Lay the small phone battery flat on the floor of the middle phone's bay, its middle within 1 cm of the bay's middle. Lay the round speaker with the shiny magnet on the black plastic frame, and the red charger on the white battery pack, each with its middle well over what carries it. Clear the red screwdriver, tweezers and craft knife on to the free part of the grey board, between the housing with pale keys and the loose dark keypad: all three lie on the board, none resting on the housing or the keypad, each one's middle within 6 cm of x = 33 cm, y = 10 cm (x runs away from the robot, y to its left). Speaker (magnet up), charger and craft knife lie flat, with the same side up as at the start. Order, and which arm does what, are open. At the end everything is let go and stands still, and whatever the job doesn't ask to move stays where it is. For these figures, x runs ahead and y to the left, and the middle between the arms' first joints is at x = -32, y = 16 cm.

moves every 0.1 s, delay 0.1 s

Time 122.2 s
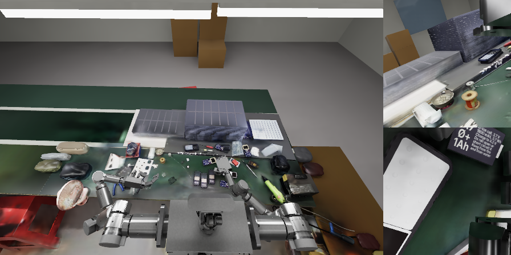C552 R558806386510599506472508404052e617775285 L408774362501535594600498499129e372762286

R501502500500501500494
R500502500499500500492
hold
hold
hold
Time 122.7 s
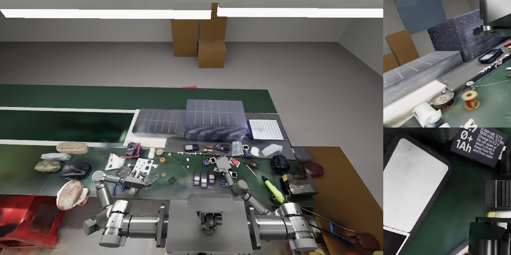C552 R558806386510599506472509404040e617775285 L408774362501535594600498499129e372762286

R501499500
R501497500
R501493500
R500489500
R500486500
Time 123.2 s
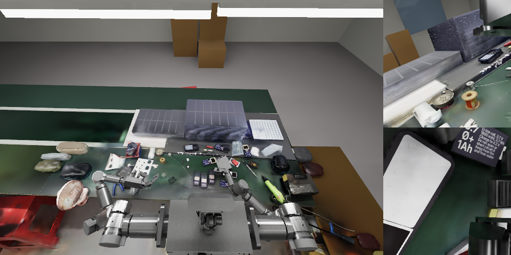C552 R559805386511599505471508405040e617775286 L408774362501535594600498499129e372762286

R500485500
R500491500
hold
hold
hold
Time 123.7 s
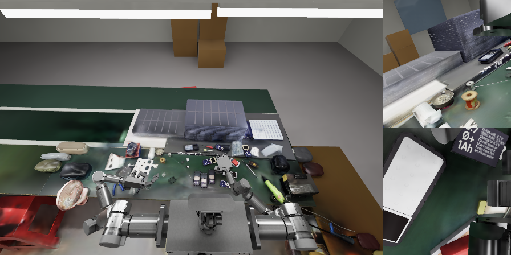C552 R558800386510599505471508405040e617775287 L408774362501535594600498499129e372762286

R496499497
R491498493
R479494485499501500500
R469491479498502500500
R458488472497503501500
R451487467496503501500e442496473
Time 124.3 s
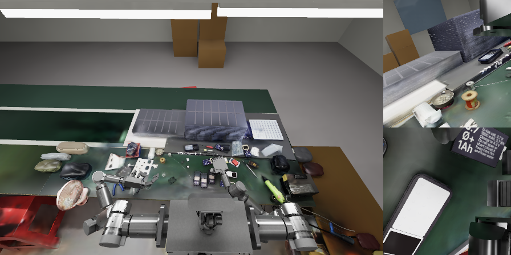C552 R548797379511599503470506405040e607775284 L408774362501535594600498499129e372762286

R450487466496503501500e441491469
R449486466496503501500
R457487471497502501500
R464489476497502501500
R476493484e473487484
